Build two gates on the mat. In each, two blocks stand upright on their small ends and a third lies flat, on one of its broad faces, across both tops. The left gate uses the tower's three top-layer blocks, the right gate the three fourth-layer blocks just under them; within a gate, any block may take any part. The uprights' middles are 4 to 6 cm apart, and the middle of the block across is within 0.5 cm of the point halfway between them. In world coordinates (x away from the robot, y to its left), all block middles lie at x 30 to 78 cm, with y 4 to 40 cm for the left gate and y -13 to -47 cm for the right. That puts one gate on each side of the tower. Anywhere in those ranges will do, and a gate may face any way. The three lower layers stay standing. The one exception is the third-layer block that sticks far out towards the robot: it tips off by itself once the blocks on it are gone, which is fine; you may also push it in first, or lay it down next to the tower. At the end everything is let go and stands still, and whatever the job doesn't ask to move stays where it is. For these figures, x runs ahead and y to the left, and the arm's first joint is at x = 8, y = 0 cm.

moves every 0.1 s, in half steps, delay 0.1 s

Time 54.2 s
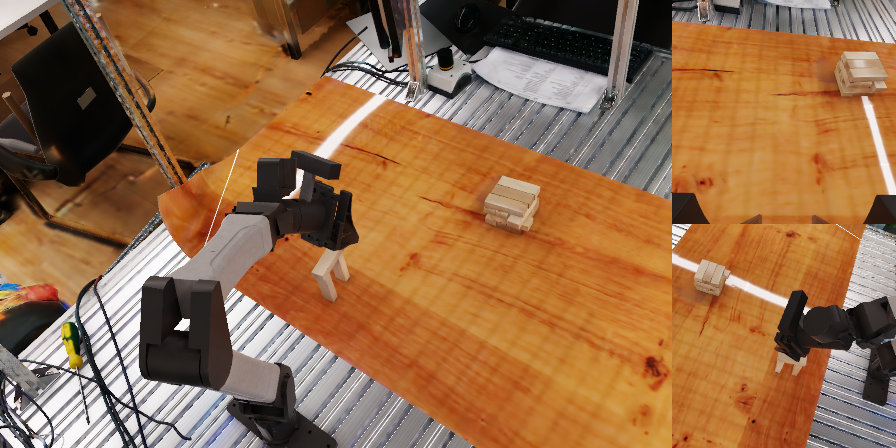C548 R464727438561562550572484432042

R589472563522540478500
R585468564524538477500
R585468566524540475500
R585470564524540475500
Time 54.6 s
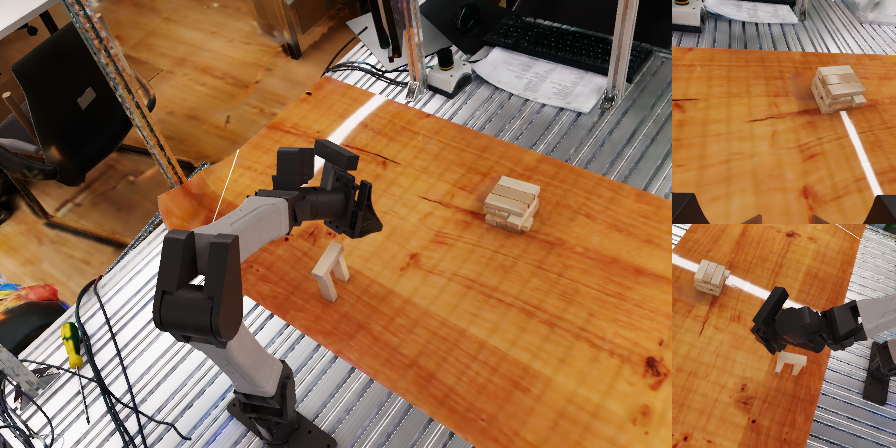C548 R474730445572556542560481422042

R582470563524538475500
R584472560524540475500
R584474560522540476500
R582474559522538476500
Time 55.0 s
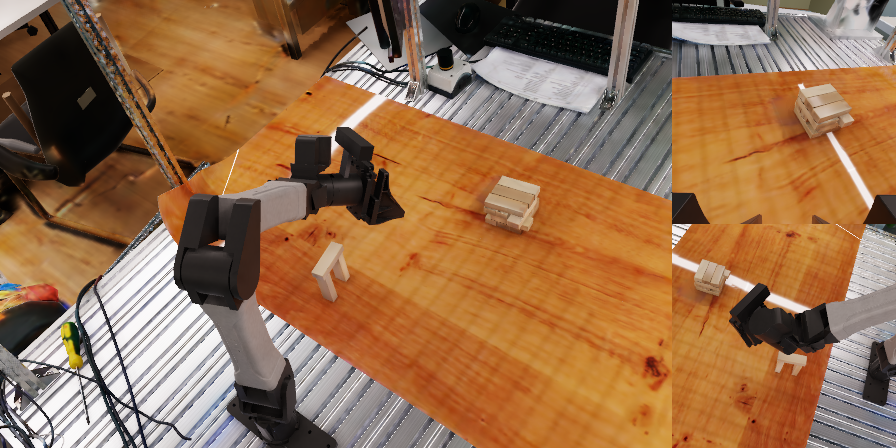C548 R486732453583546532545479413042

R581476557522538476500
R581478553520540476500
R578480551520538478500
R578484551518540478500
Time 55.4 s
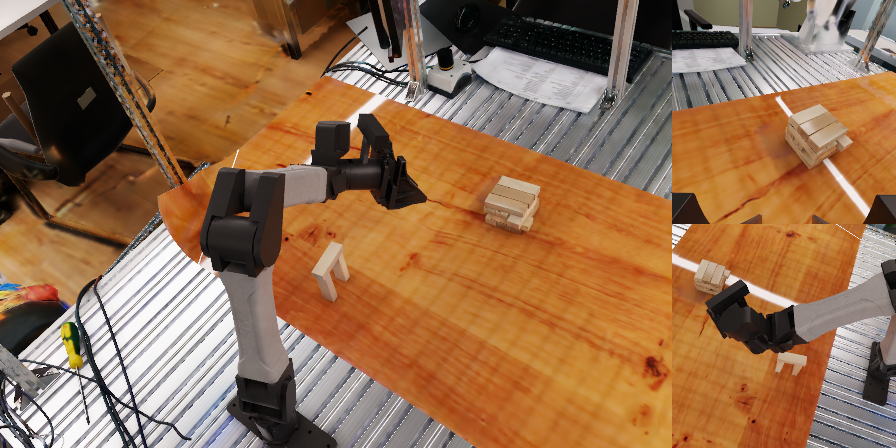C548 R497733462591536520528481406042

R577488547518540478500
R575490546517538479500
R578496537516540477500
R576498529514542477500
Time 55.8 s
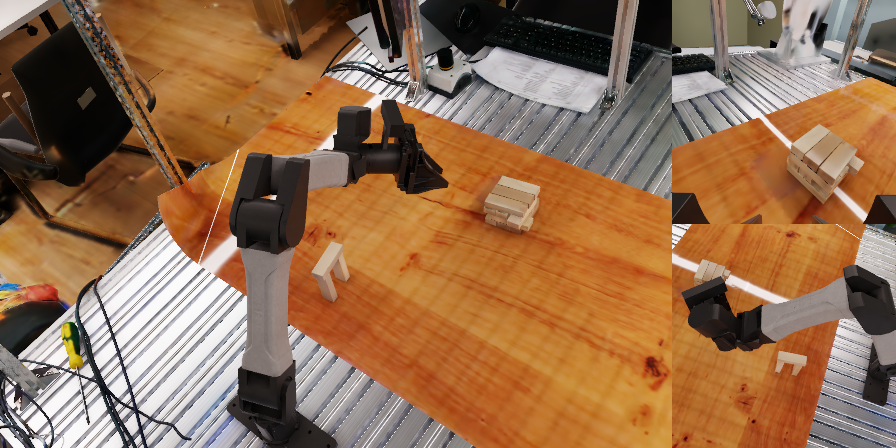C548 R509735471596527506511484402042

R567498523515540479500
R559500510513540479500
R548502497511538480500
R539504493507536482500
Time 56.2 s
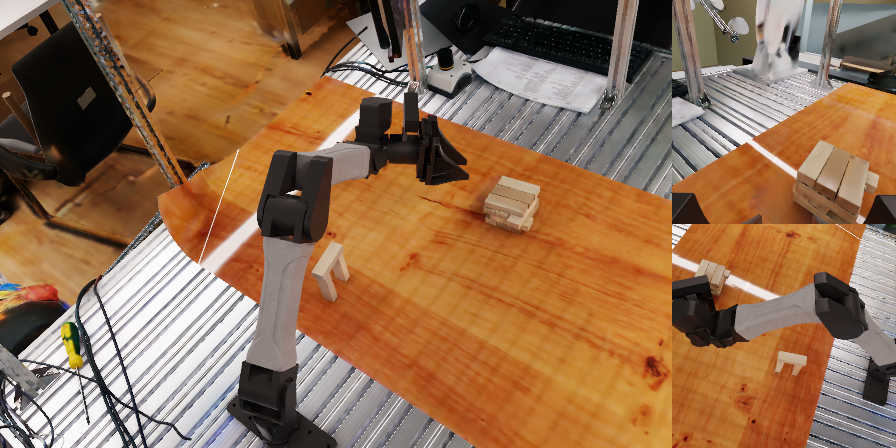C548 R520737476598518491493490401042

R527504491506528487500
R522502488506526487500
R517502483504524487500
R516502485504524487500
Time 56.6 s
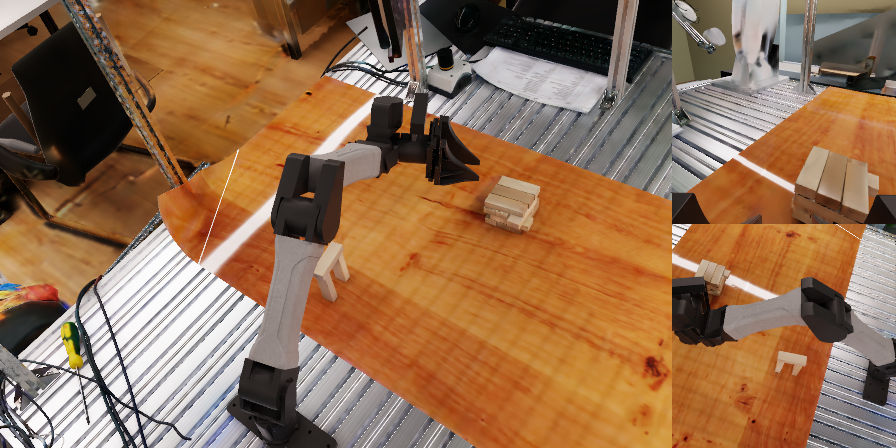C548 R525739476597512480480494402042

R516504485506524489500
R512500490506520489500
R512498488505516491500
R512502486503516493500
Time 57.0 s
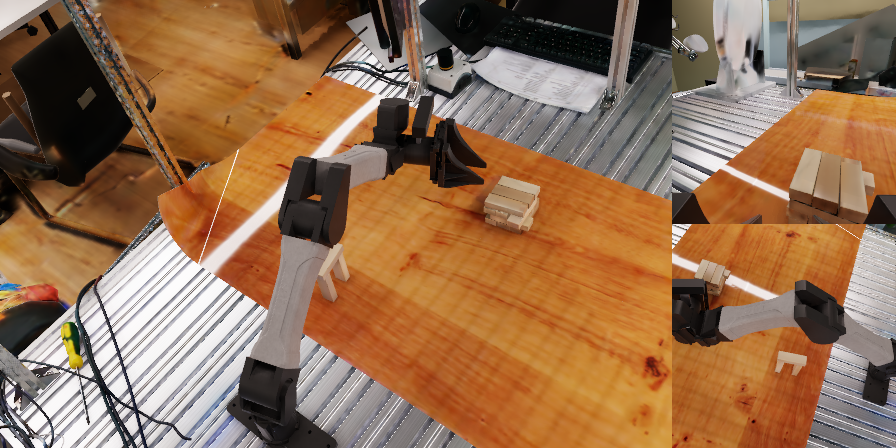C548 R527740474596508472472496404042

R510504490503514493500
R507502493503510495500
R501502492499508496500
R499502496500506498500
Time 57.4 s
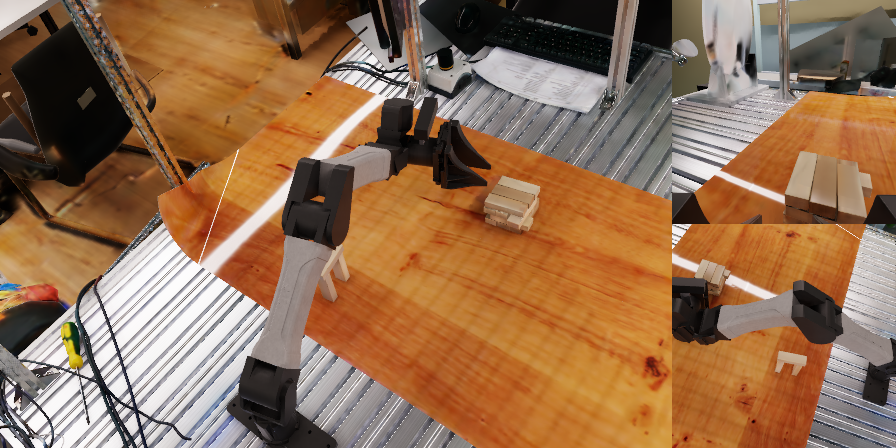C548 R529740473595507468468499405042

R499502496500506498500
hold
R499502496
hold
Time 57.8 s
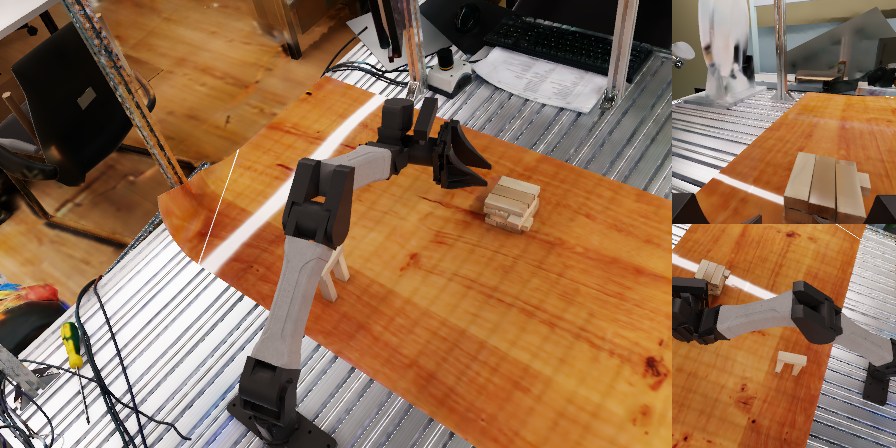C548 R529740473594506467467500406042

hold
hold
hold
hold
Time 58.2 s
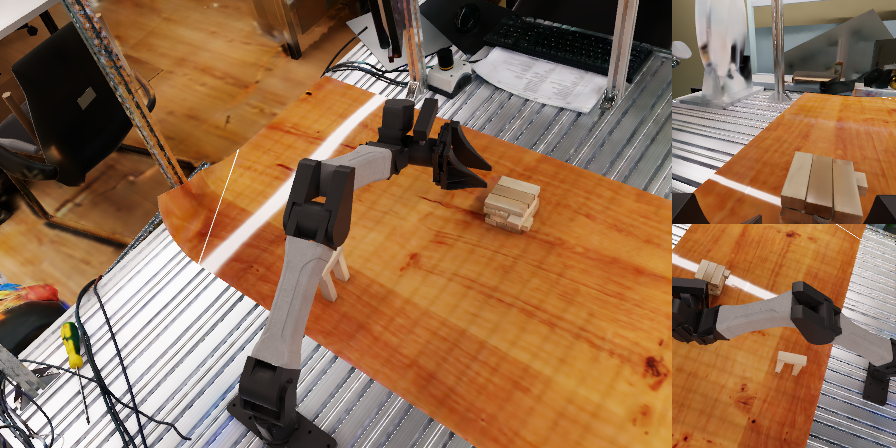C548 R529740472594506465465499406042

R511498492500502500500
R522498484
R522498484500504500500
R525498483
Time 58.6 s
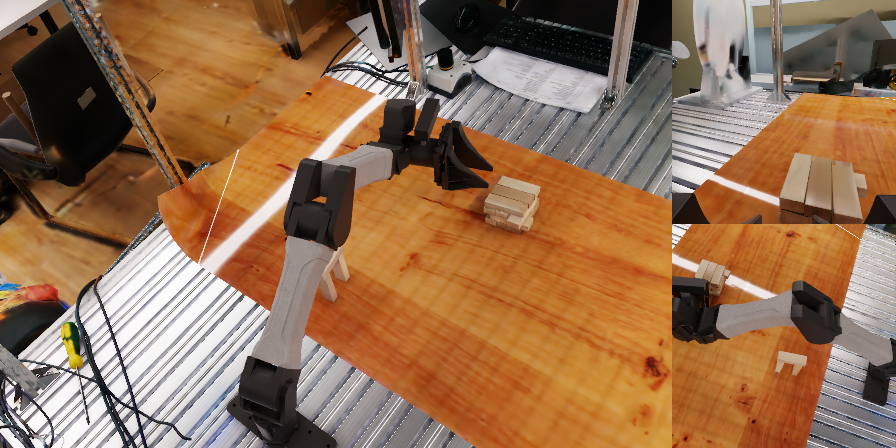C548 R530740472593506465465499407042

R524500486
R521500490
R517500493500500500500
R517504493
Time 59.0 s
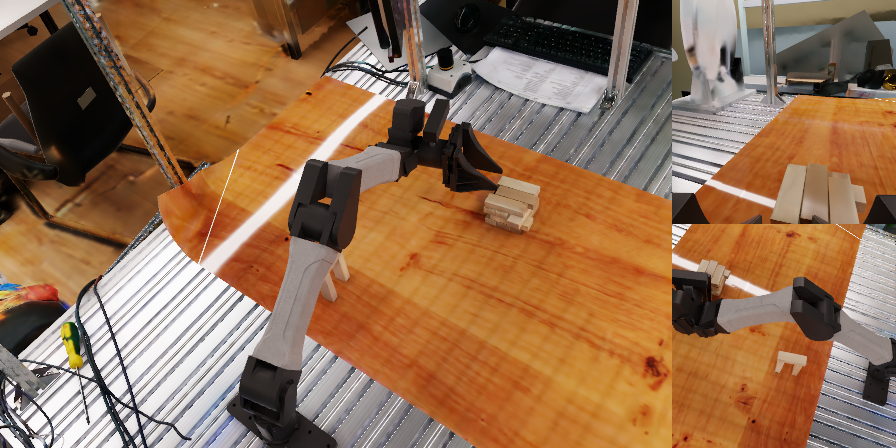C548 R534739469592505462462500408042

R517506493
R519506493
R515506495
R510508498
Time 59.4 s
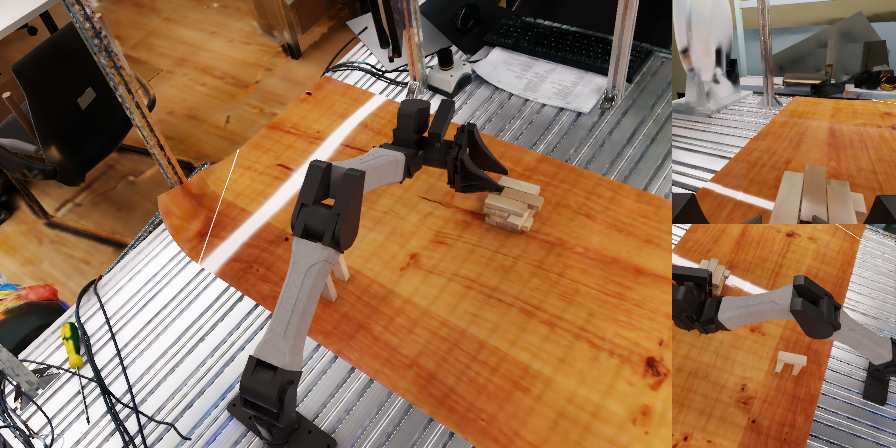C548 R536739467592505460460500408042

R505510503501494504500
R501512506499494504500
R501512504499494504500
R501508506499494504500
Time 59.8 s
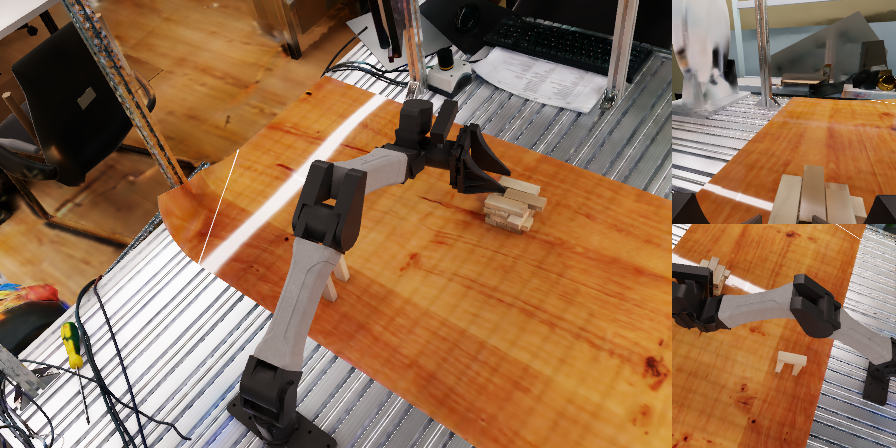C548 R536739466591505460460500408042

R501508506501494504500
R501506504
R500504502
hold
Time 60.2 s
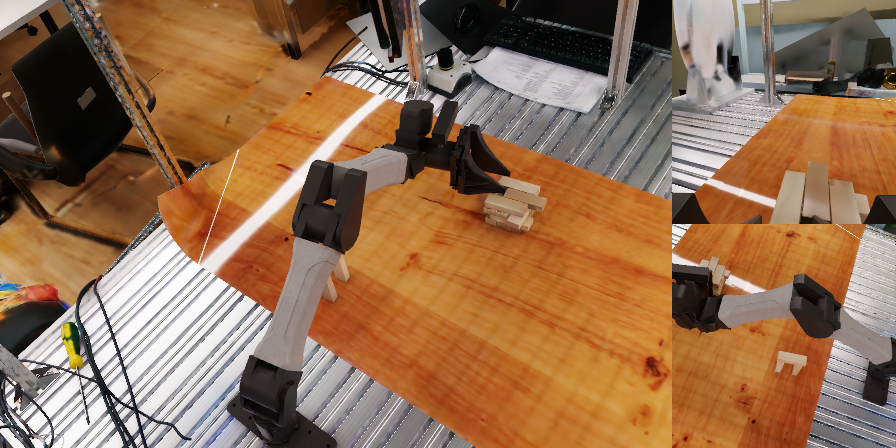C548 R537740467592506462462499408042

hold
hold
R502496498
R500496498
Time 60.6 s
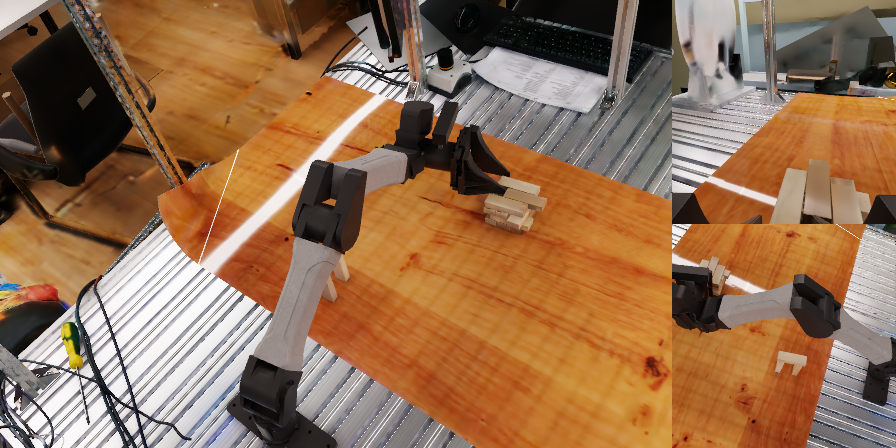C548 R537741467592507462462499407042

R502496498
R500496498
R500496500
hold
R500496500500500498470
R500496500500500498470
R500496500500500498484
R500496498500502500493
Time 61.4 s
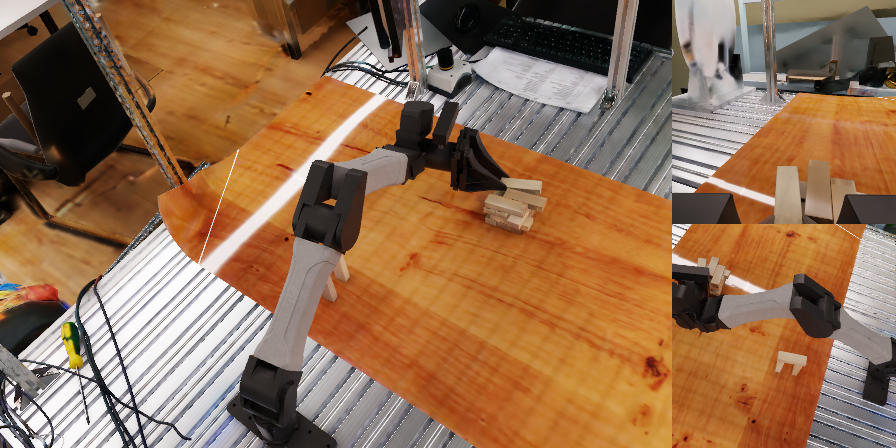C548 R537741467592507463463499407020

R500498498500502500493
R500496498500502500493
hold
hold
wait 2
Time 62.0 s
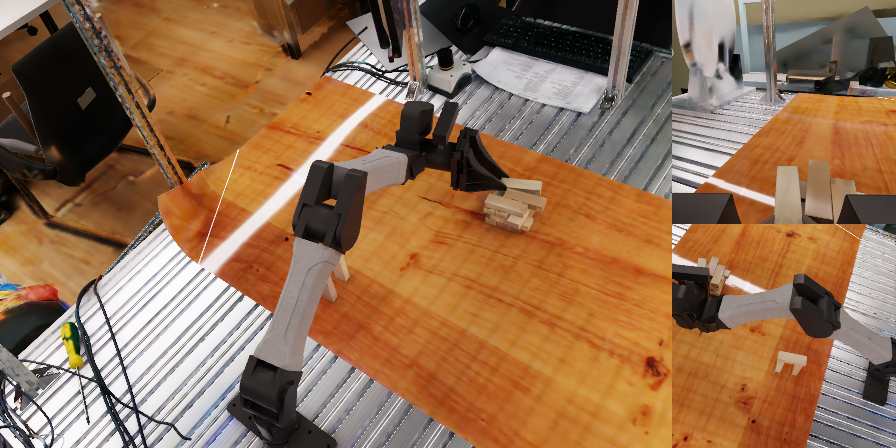C548 R537741467592507462462499407020

hold
hold
hold
hold
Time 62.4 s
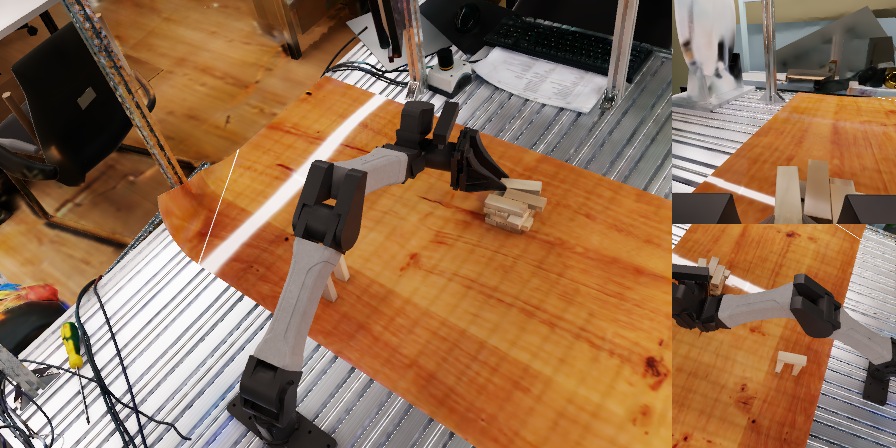C548 R537741467592507462462498407020

R500482502502500498504
R500466502
R500438510
R499410518
R492406510505498503500
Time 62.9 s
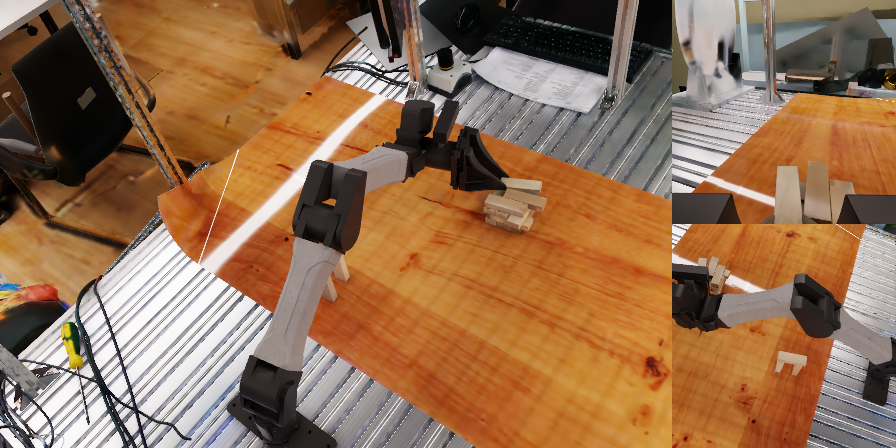C548 R537739467592507462462497407020

R483420497506496509500
R469456461506494523500
R462474436510490535500
R467478441514490532500
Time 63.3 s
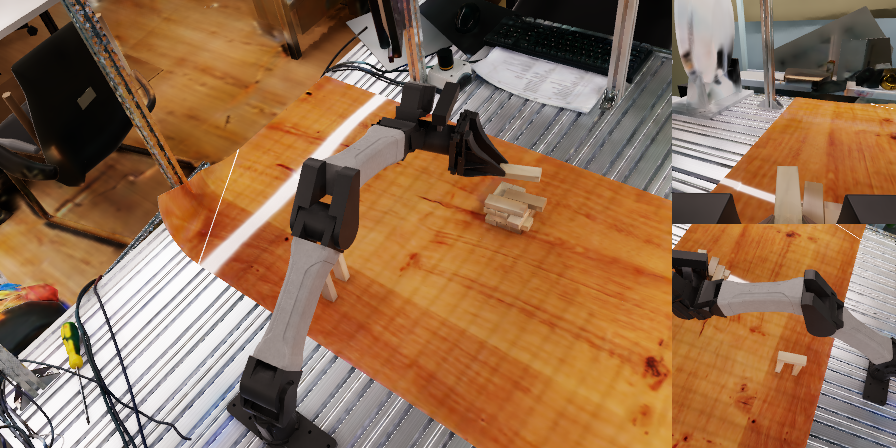C548 R535730466592512462462497408020

R469482428518494533500
R469492426520494535500
R460506422519494539500
R458508422520494541500
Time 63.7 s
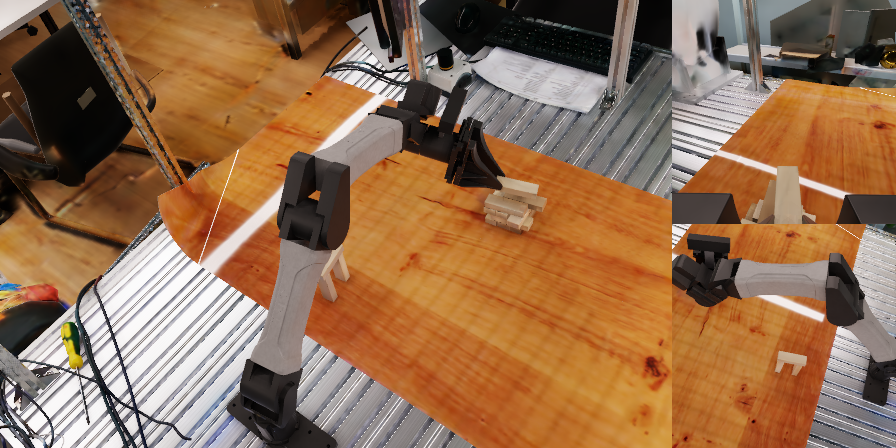C548 R531728451588530463463495407020

R458502426523494541500
R457500428523494539500
R454500427523494539500
R453500429523494539500
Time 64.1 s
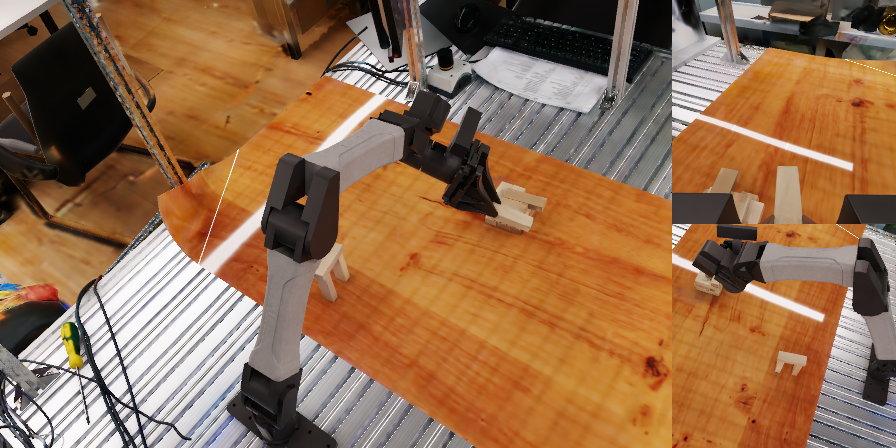C548 R527728439582546464463495407020

R453502431523494541500
R453504431522492541500
R451506432522492541500
R447508430520490541500
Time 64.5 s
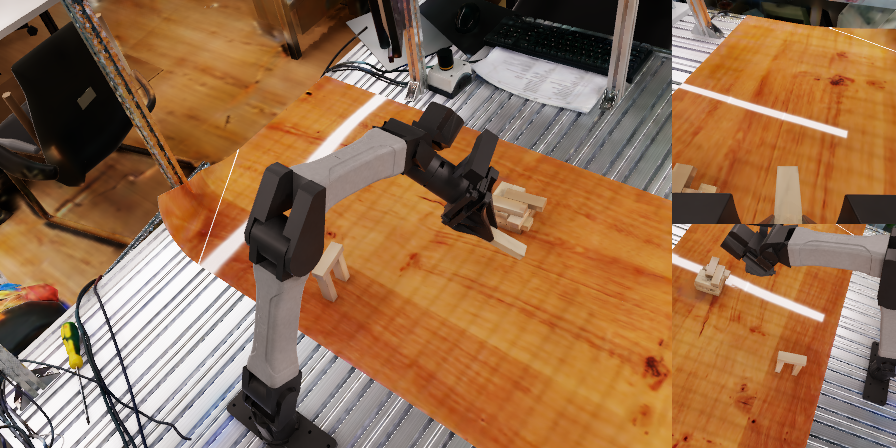C548 R522727423570564468461497408020

R445506431520488541500
R445506431518488542500
R445506433518486542500
R445506433518486542500
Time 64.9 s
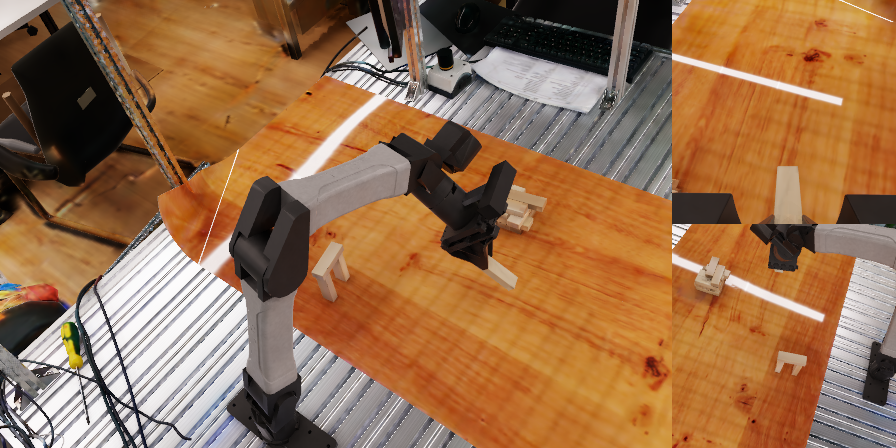C548 R518727411558576471459497409020

R441508431518484544500
R439506434520484541500
R439506434520484543500
R437506434520482545500
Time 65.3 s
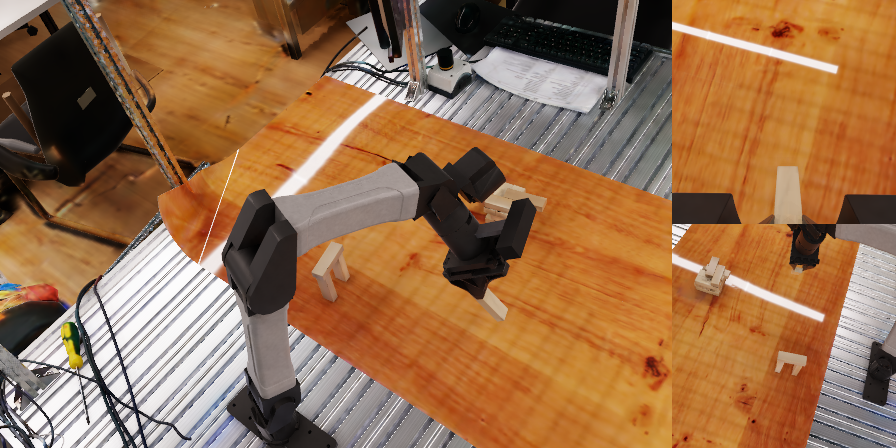C548 R514727397543587477458496409020

R444506449519482539500
R446512461522482543500
R452514470524482544500
R463512488522482535500
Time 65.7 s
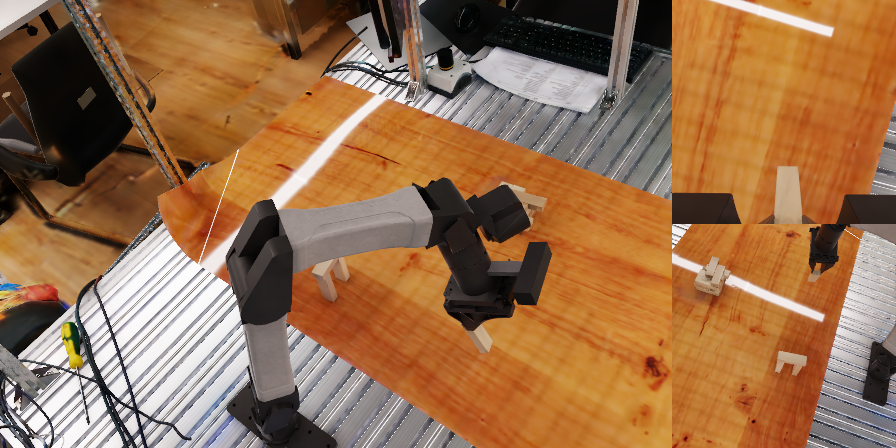C548 R508728385524596483459494409020

R476524500523484539500
R480536514523484541500
R485534517520486535500
R486532515519490527500
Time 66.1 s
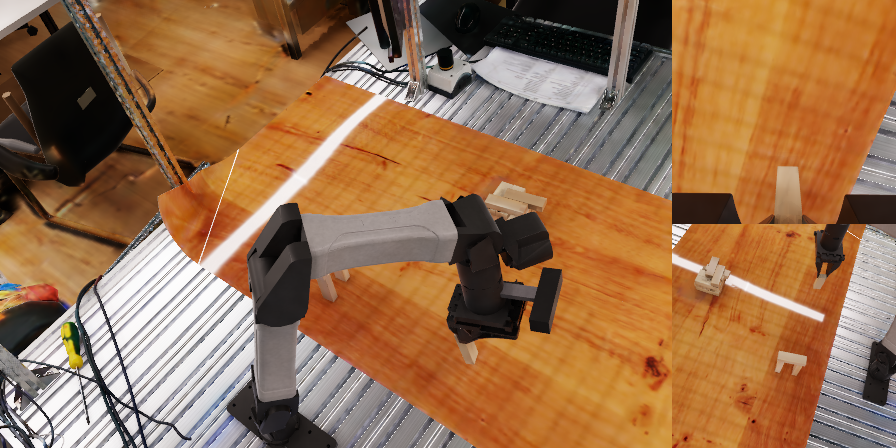C548 R505732382504600492462494408020

R486522515516490520500
R493520518515490514500
R499522516514492512500
R500520514512492510500
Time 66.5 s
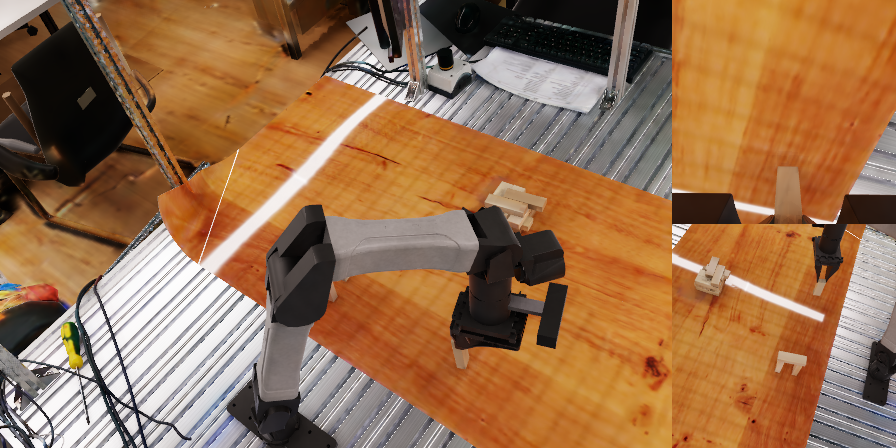C548 R503734382496600495463494407020

R502520514511492506500
R502520514511492502500
R502520512510494500500
R500518512509494503500
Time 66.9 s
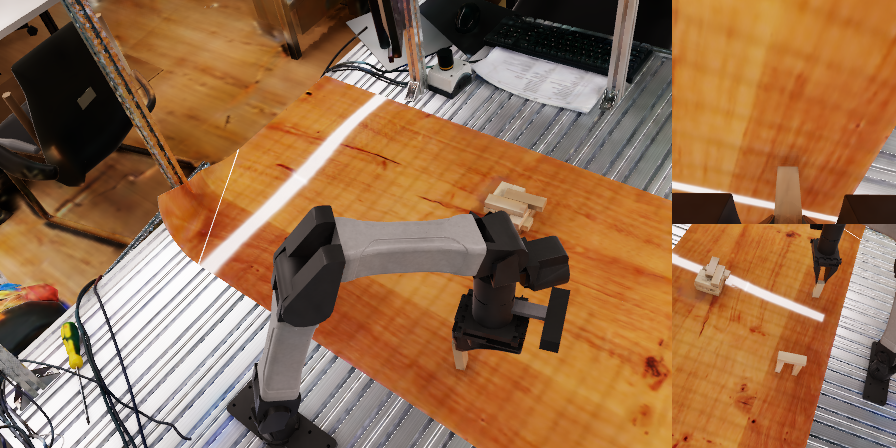C548 R503736382494600496464494407020

R500518510509494503500
R500518510509494503500
R500518510509494503500
R500518510509494503500
R500518510509494503500
R500518510506494501500
R499514506504496501500
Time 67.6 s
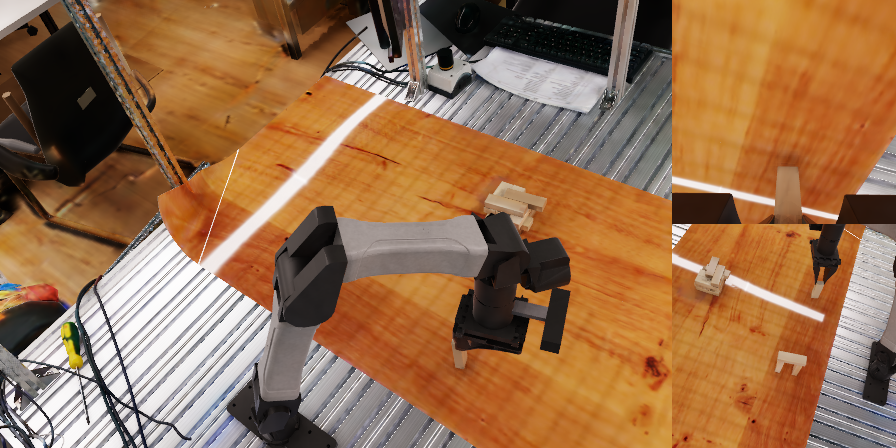C548 R503737383493600498465496406020

R501510504
R503504504
hold
hold
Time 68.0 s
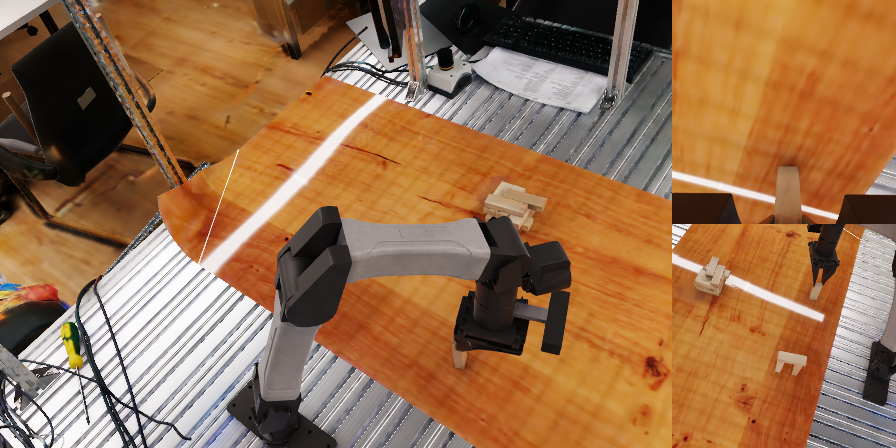C548 R503738383492600500466497406020

hold
hold
R498500500500500500533
R498500500500500500533
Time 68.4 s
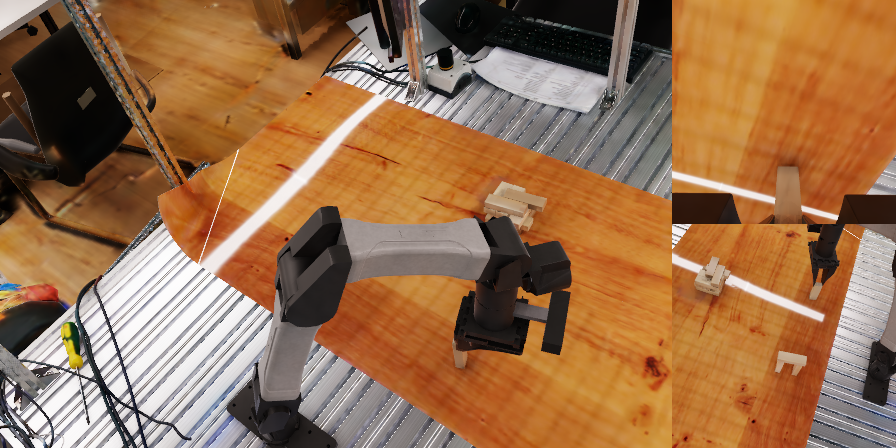C548 R503738384492600500466497406025

R498500500500500500523
hold
hold
hold
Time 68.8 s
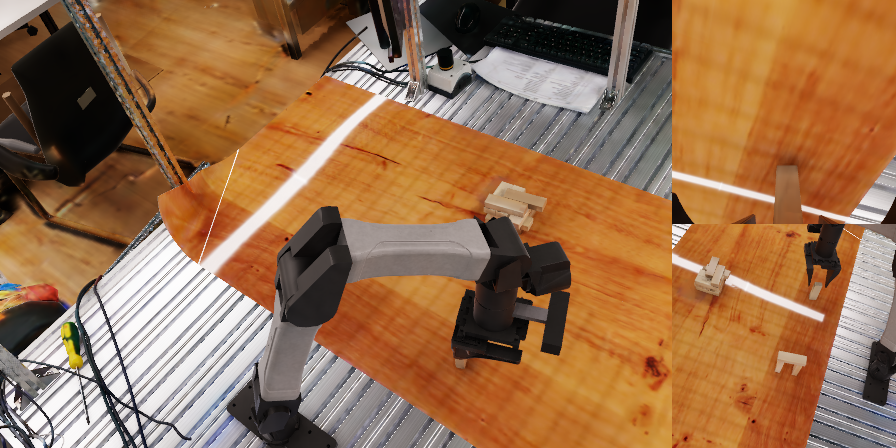C548 R503738383492600500466497406053

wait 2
R500490500
R500482500
R502460500499500494500
R502440500496500489500
R506424499491500473500
R508410497486502458500
R508410497482502446500
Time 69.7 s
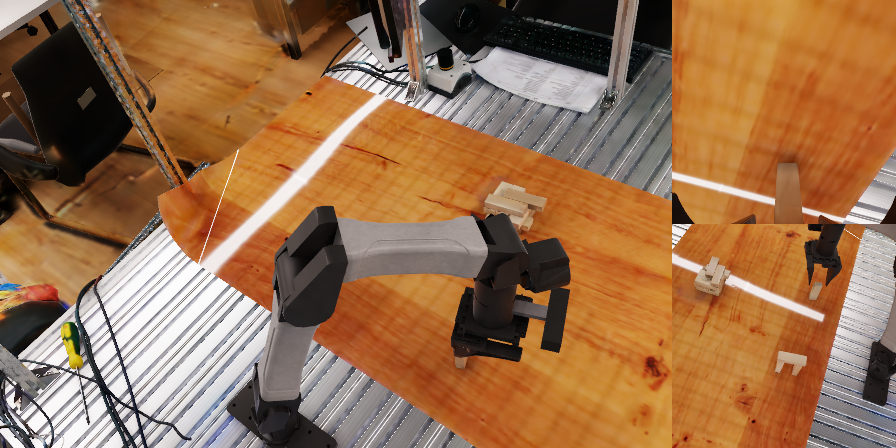C548 R503735384496600499467498406053

R503428493480504443500
R511458492478506443500
R519478493477508441500
R530484509477508437500
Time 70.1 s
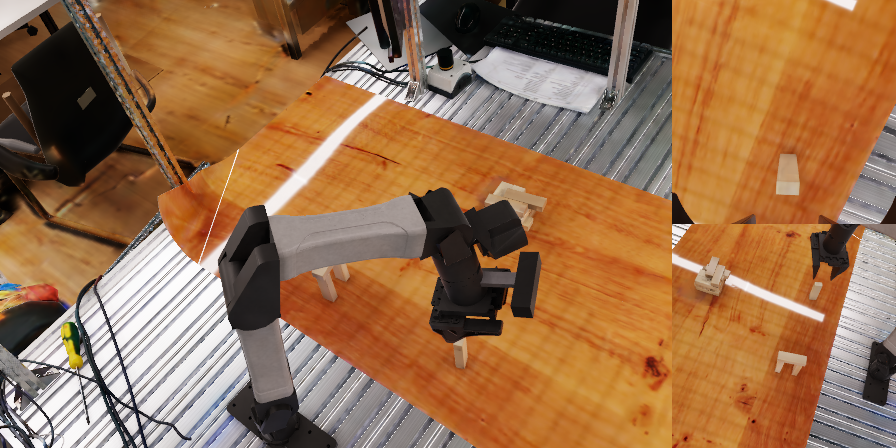C548 R501727384519598492469499405053

R535480526478510433500
R544474553482510432500
R547472569484512432500
R544472555490514443500
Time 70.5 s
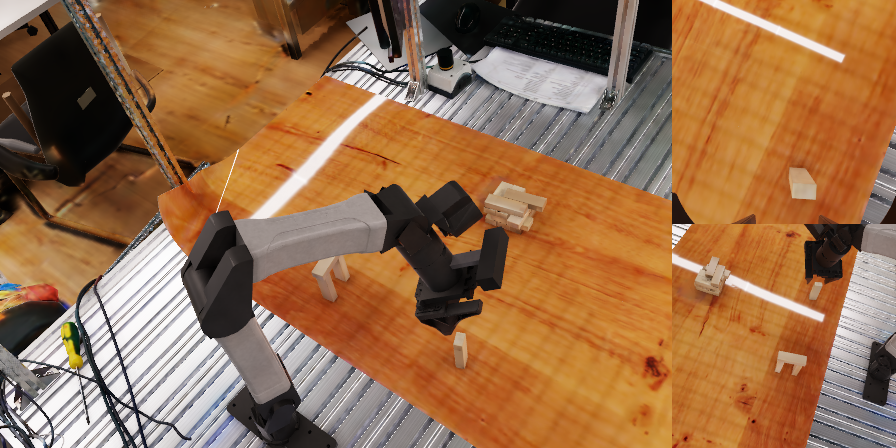C548 R501730391543589483472494404053

R540472556492516446500
R539474558493518448500
R536480565493516448500
R530492576491514451500
